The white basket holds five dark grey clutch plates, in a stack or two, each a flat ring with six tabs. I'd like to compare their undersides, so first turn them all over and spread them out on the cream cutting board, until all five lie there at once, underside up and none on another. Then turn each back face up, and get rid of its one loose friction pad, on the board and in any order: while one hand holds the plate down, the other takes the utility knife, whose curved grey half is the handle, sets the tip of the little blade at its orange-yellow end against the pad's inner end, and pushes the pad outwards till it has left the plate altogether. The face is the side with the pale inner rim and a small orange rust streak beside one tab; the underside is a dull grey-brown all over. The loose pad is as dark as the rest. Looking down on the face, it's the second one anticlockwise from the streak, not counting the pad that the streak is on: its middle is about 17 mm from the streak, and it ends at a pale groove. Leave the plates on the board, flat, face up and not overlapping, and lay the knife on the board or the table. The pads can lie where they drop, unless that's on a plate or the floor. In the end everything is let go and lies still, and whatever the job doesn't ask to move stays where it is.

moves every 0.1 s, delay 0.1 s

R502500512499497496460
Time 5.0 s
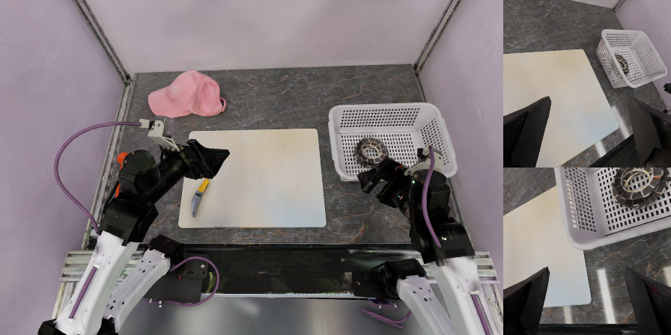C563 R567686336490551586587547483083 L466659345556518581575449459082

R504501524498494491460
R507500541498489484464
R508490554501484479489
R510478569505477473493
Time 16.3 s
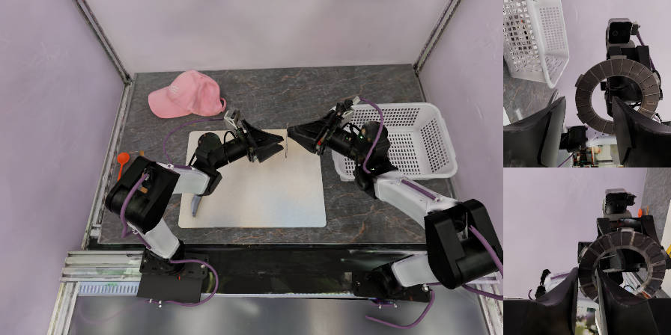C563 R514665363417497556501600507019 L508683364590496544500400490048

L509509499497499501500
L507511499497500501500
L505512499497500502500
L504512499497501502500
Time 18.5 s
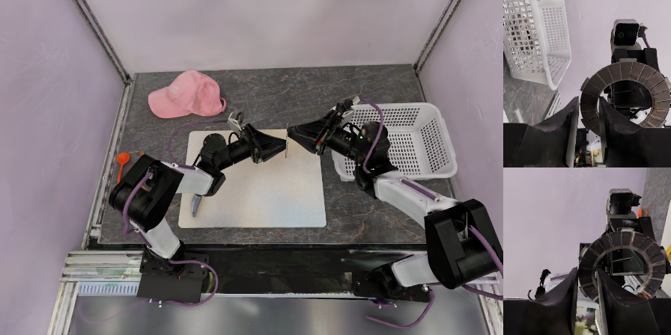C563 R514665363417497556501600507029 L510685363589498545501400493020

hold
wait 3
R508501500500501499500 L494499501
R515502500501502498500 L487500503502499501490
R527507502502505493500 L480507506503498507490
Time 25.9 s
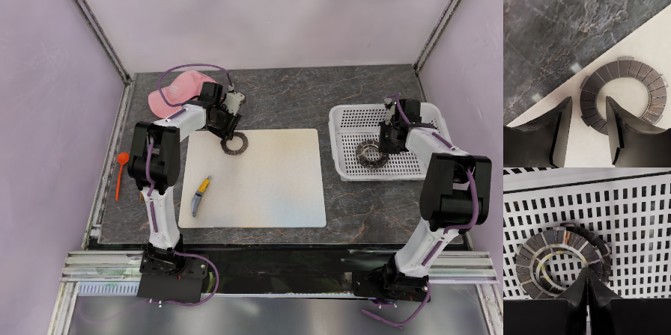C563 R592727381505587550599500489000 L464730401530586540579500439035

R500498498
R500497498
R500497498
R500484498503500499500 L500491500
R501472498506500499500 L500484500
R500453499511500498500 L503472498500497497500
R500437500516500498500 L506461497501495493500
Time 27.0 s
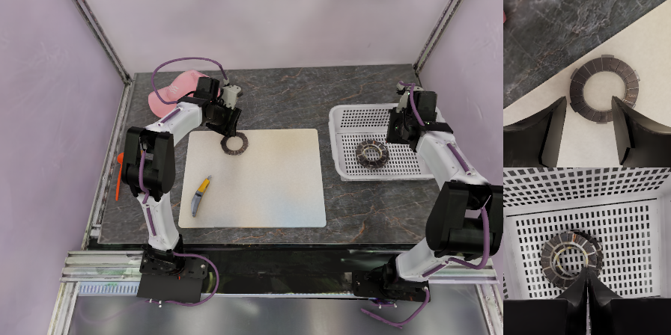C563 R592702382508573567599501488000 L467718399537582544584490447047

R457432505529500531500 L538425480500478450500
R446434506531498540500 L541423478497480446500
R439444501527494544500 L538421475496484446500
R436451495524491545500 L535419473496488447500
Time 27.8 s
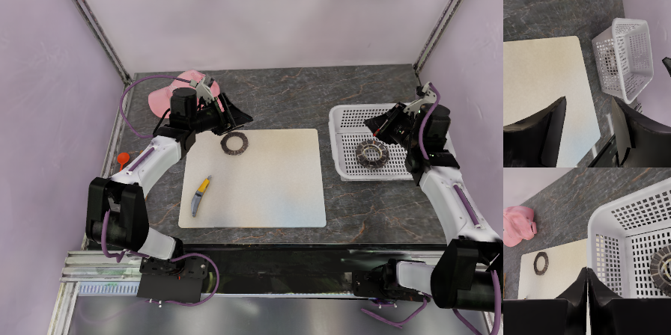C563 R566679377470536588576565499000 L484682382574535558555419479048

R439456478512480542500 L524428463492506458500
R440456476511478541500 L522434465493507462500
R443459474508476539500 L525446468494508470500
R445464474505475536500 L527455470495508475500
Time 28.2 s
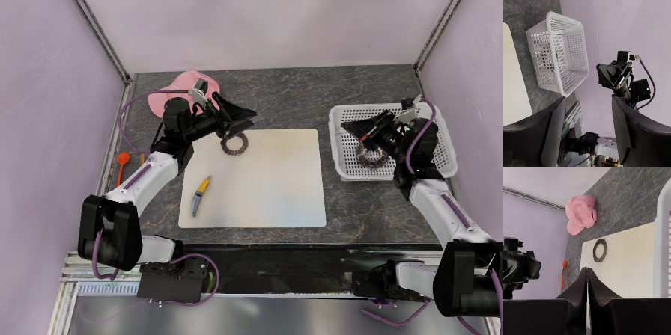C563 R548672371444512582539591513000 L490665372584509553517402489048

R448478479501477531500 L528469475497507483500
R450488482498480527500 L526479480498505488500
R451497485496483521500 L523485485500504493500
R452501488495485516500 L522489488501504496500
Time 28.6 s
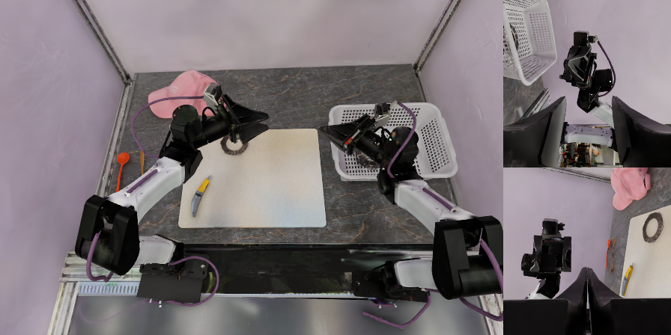C563 R532673368428501570511599510000 L499659364590500544503400494048

R458501492497489510500 L515493493501502497500
R463502496499493506500 L509494499
R470494496503494504500 L504494504502498498500
R473486497506495503500 L502494505502497498500
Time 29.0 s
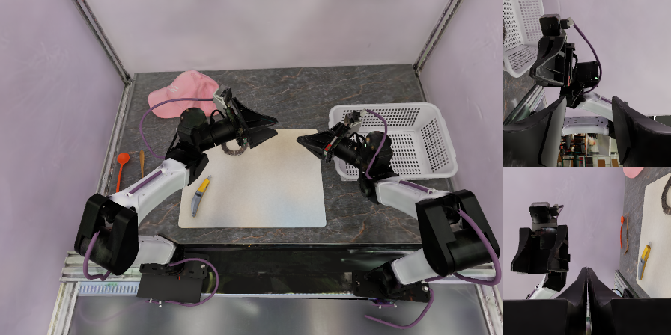C563 R518680364420503560504600501000 L503659361592500540502400494048

R483479499508496503500 L502494505502497498500
R491477501508498503500 L502494505502498498500
R497479503508500503500 L502495504502498499500
R498482502507500503500 L501496503
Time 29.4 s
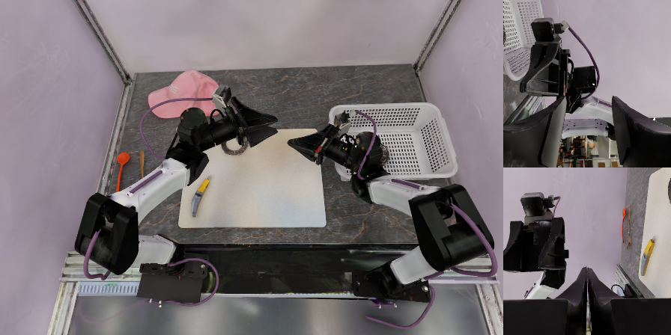C563 R514680363418502558504600501000 L503658362591499542502400494048

R498482502507500503500 L501495501
R498482502507500503500 L501495500
R498484502506500503500 L501495500
R499488501505500502500 L500495499
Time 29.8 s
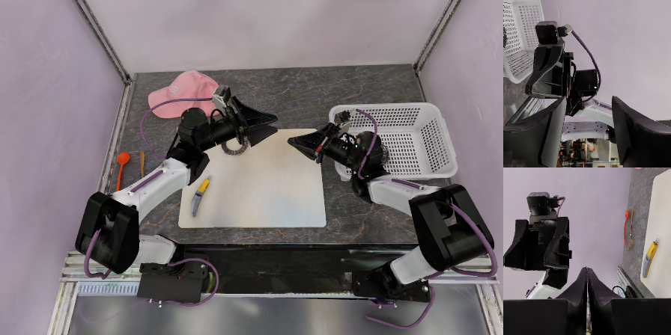C563 R514677364419499558502600504000 L503659362590499543502400494048

R499494500 L500495500
L500497499
hold
hold
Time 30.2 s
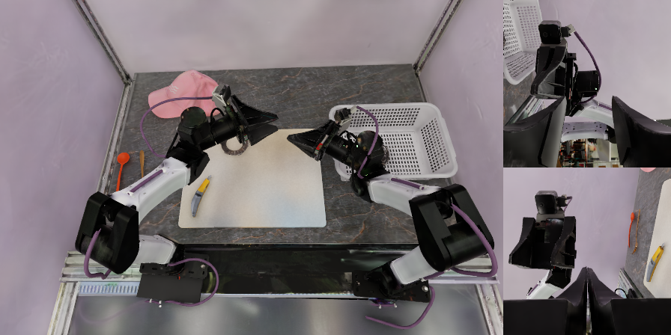C563 R514675364419496558501600508000 L503657363590498543501400493048

R500502500
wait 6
R510503502496505497534
R520505503494510495534
R535512506488518490527
R547518506485524485500
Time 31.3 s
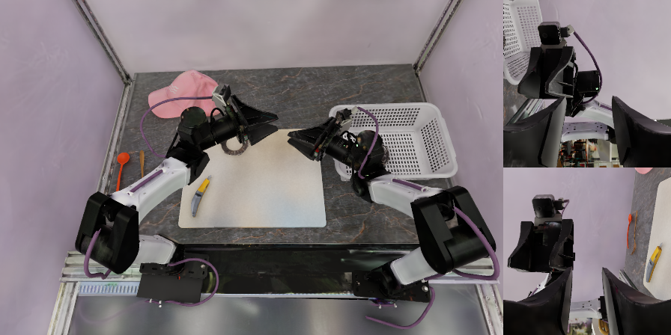C563 R516674365422499562503600505033 L503657363590498543501400493048

R565536506478531478500
R575556504470536472500
R583568498464538466500
R587571491461538463500
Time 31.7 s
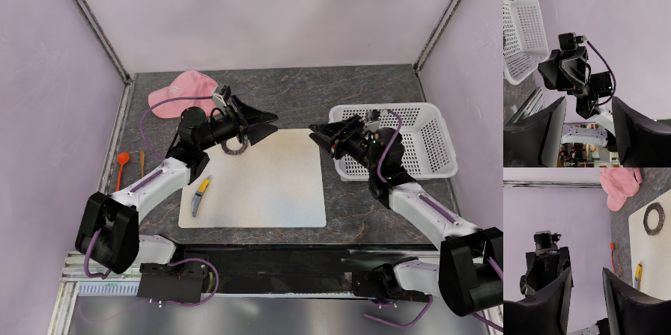C563 R532675367443518580516598490033 L503657363590498543501400493048

R590560485462535460500
R593548480464533459500
R589534479467529460500
R585524478470525462500
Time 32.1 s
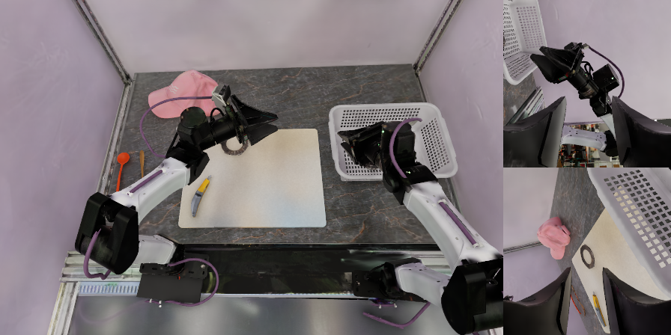C563 R555686368484555582535581453033 L503657362590498543501400492048

R578517482471522464500
R574513485472520466500
R565512491473517471500
R558511495475514474500
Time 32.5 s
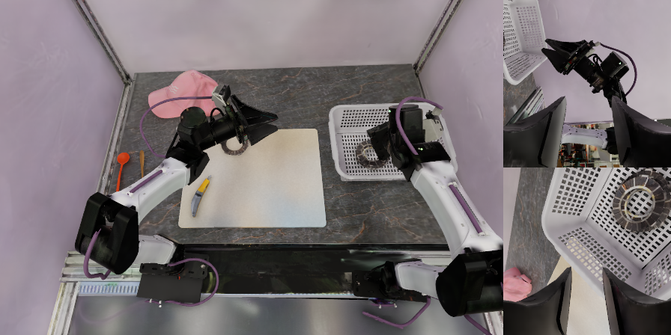C563 R575687369521570569543557430033 L503657362590498543501400492048

R548519498476511480500
R539527499477508484500
R528540497477505489500
R521549495477504492500
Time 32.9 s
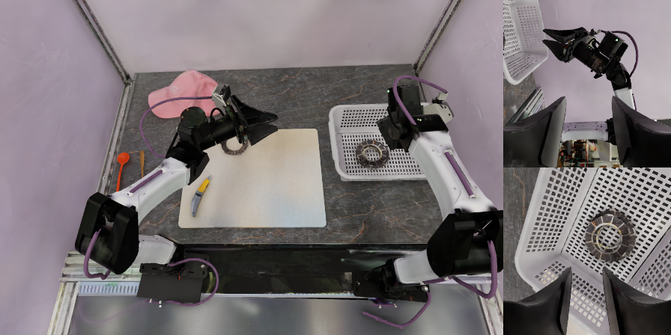C563 R587693374540576551543533416033 L503657362590498543501400493048

R515555491477502494500
R513558488476501496500
R512552486478501496500
R511546486480501496500
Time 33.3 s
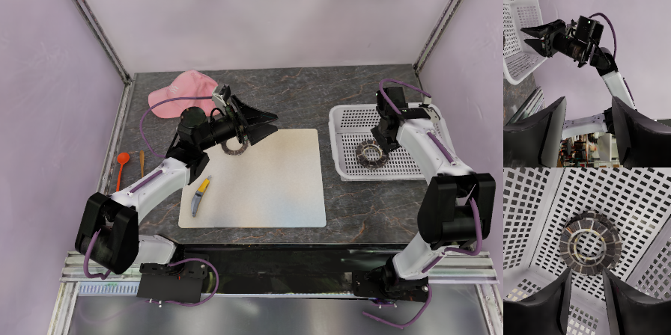C563 R588709375542583536543517411033 L503657362590498543501400493048

R510534487484501497500
R510526488487501497500
R510514488490501497500
R510506488492501497500
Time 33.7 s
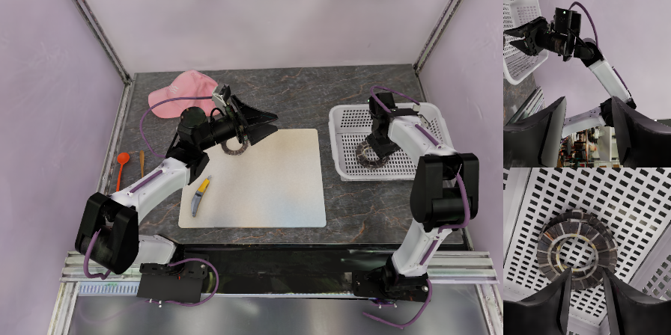C563 R588721375542587525543505410033 L503657362590498543501400493048

R510501488494500497500
R510500487494500497500
R510501486494501497500
R510501486494501497500
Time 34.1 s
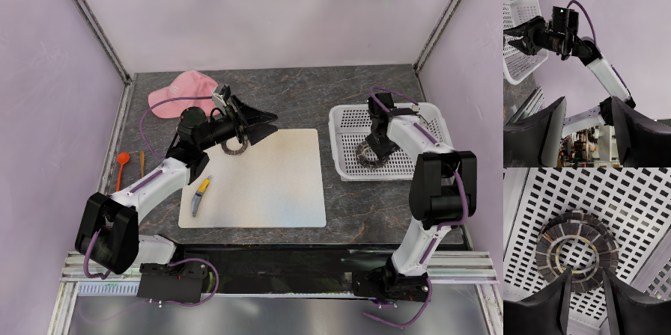C563 R589721375543587525543505410033 L503657362590498543501400493048

R509501487494501497500
R506501490496500498500
R503500493497500498500
R501500497
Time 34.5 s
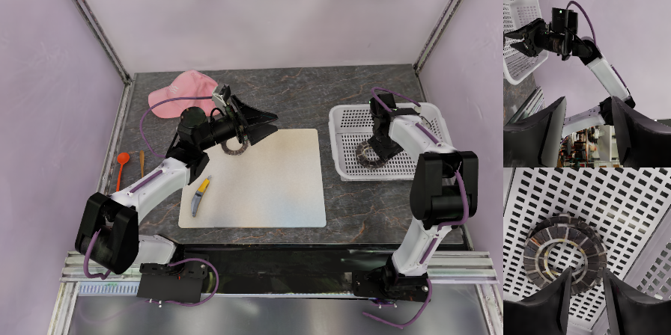C563 R591722372545587521542500409033 L503657362590498543501400493048

hold
hold
hold
hold
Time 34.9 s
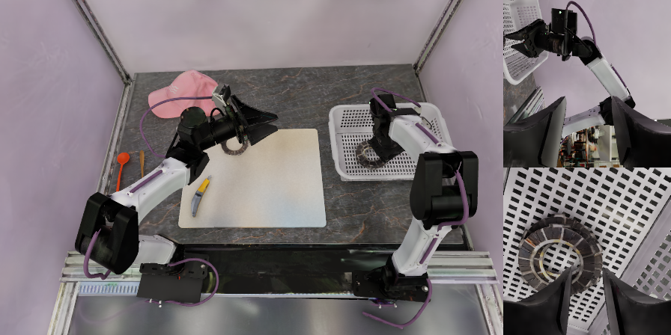C563 R591722371546587519542498409033 L503657362590498543501400493048

hold
R499503500501502501500
R499506499501504501500
R499509499501505501500
R498511498501506501500
R499513498500505500500
R499514498500504500500
R500515498499503500500
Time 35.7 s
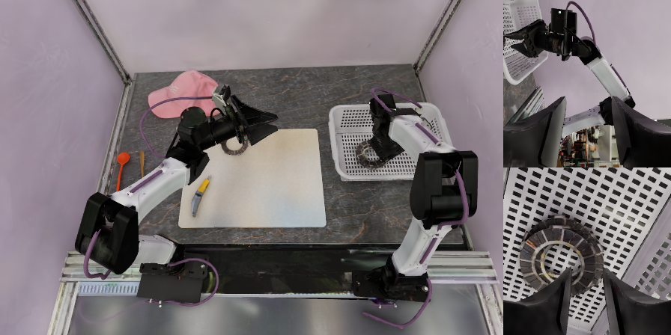C563 R591722372546587519539499408033 L503657362590498543501400493048

R500515498
R499515498
R499515498
R499514498
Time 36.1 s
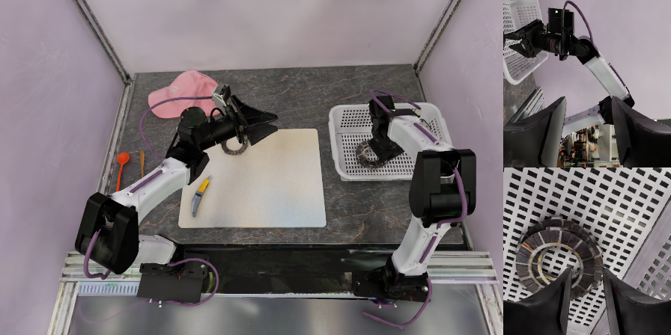C563 R592724371546587518539498408033 L503657362590498543501400493048

R500513499
R499512499
R499511499
R499511498
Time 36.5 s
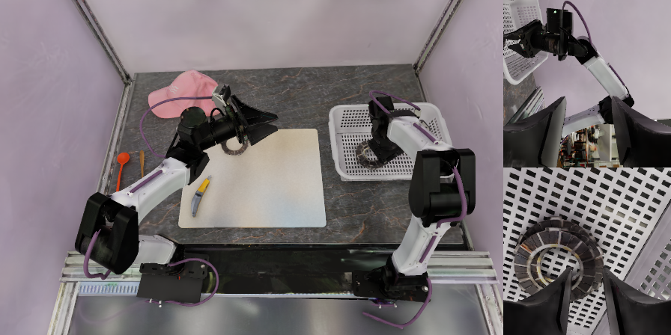C563 R592725371546587518539498408033 L503657362590498543501400493048

R499510498
R499509498
R500505500
hold
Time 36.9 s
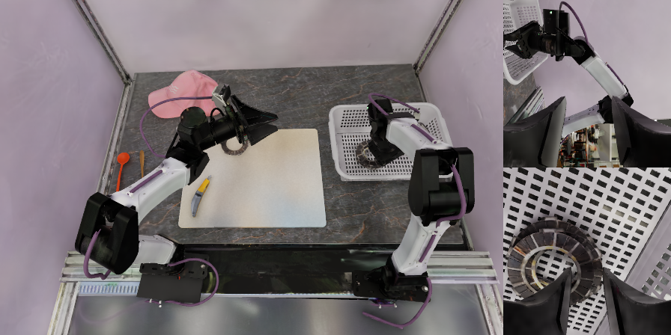C563 R592727371546587517538498407033 L503657362590498543501400493048

hold
hold
hold
hold
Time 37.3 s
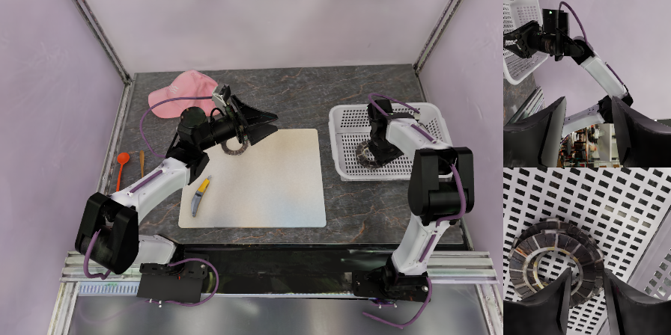C563 R592727371546587517537499407033 L503657362590498543501400493048

R500500499
R500501499
R500502499
R500503499
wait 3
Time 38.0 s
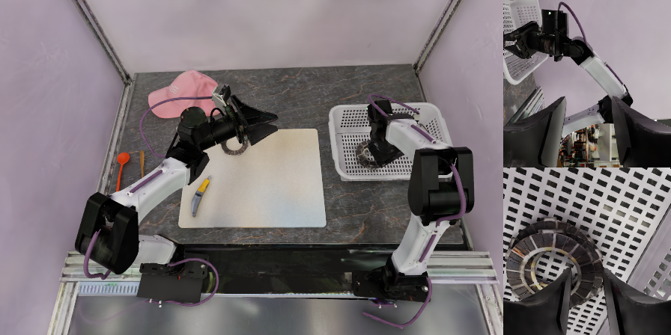C563 R592728371546587517537498407033 L503657362590498543501400493048

hold
R500501501500500500467
R500501500500500500467
R500500500500500500480
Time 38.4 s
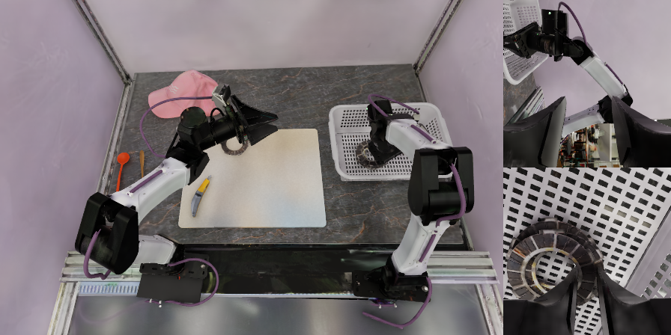C563 R592728371546587517537499407020 L503657362590498543501400493048

R500500500500500500481
R500500500500500500481
R500500500500500500481
R500493500
R500485500
R500478500
R500470500
R500471502
R499474504
